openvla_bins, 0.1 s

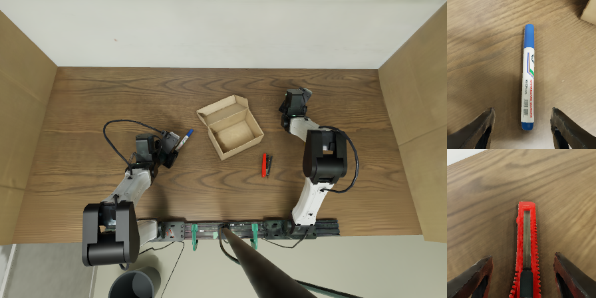R 329 -203 980, 39 -44 81, 84 53 -12, 50. L -211 -2 886, 27 -31 91, 84 53 -7, 46. Camera 903, 3 -32 -95

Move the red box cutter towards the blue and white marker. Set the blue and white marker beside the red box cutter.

130 128 133 126 129 130 130 129 129 133 123 128 128 117
